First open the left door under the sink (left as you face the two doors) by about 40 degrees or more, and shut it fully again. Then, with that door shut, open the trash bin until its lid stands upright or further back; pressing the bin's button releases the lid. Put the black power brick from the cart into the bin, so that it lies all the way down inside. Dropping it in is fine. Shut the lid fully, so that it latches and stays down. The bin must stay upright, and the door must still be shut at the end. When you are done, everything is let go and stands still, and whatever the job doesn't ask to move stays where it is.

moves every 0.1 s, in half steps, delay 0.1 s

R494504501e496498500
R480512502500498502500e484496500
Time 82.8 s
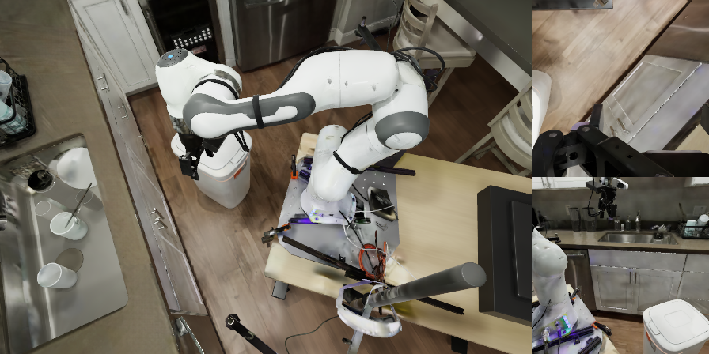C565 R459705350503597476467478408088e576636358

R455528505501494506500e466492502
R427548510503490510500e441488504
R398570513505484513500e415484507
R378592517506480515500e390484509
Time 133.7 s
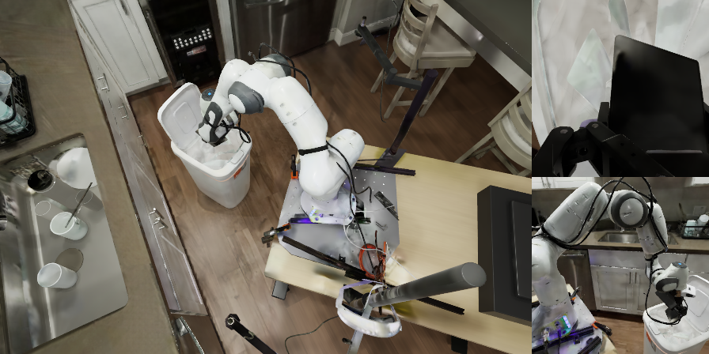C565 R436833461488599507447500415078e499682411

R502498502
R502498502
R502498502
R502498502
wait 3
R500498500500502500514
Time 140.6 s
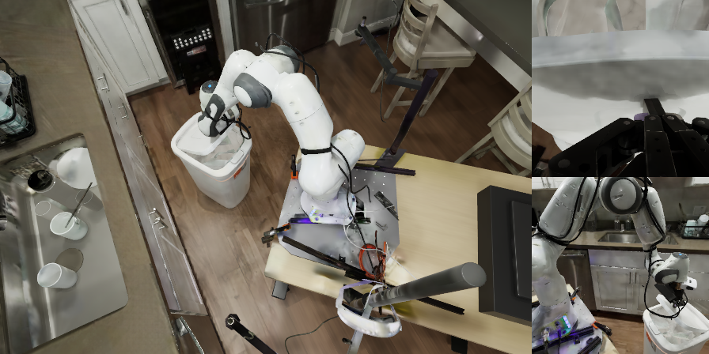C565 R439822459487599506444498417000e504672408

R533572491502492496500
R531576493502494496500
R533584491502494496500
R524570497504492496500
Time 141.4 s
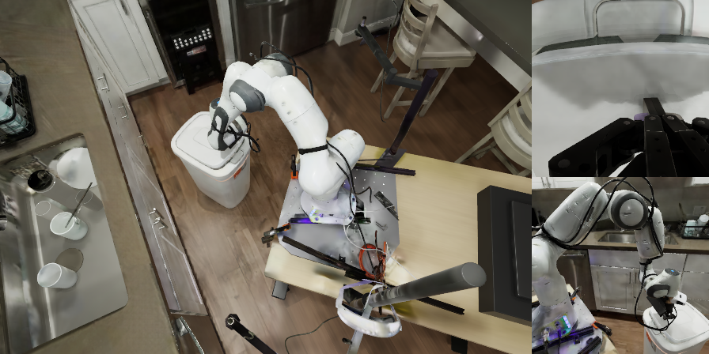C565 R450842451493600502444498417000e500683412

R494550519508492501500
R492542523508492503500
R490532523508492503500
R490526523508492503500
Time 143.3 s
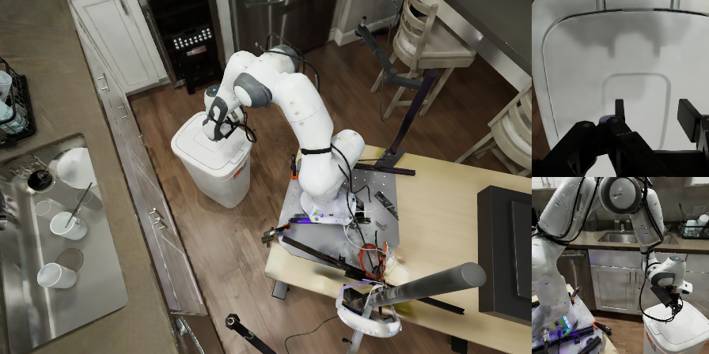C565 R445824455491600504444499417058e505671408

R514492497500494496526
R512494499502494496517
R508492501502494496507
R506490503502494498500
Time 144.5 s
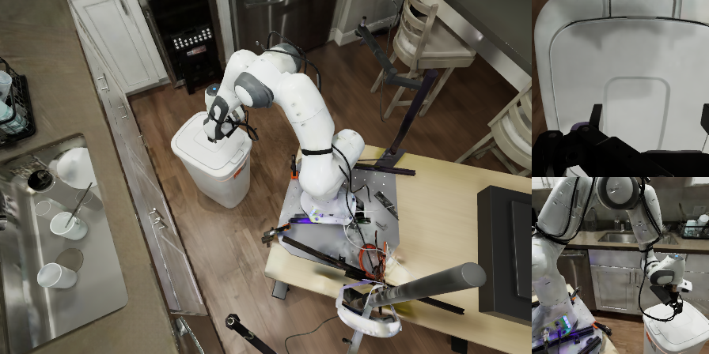C565 R447822455493600505447500415089e506668406

hold
hold
hold
hold
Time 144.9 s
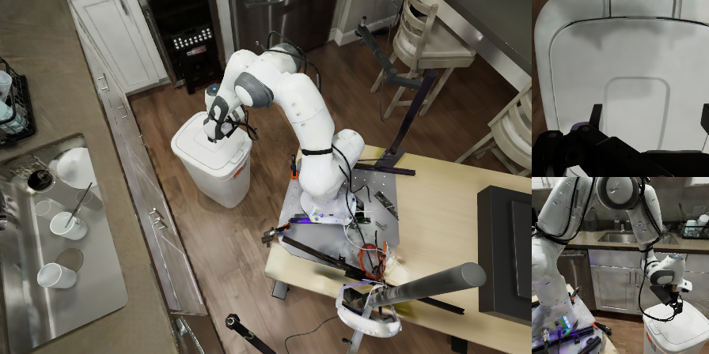C565 R447822455493600505447500415089e506668406

hold
hold
hold
hold
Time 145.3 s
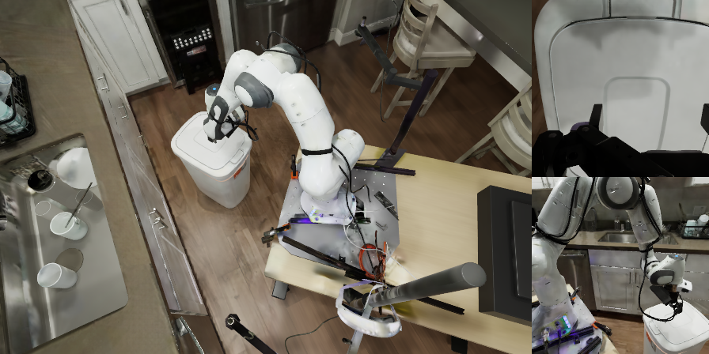C565 R447822455493600505447500415089e506668406

done
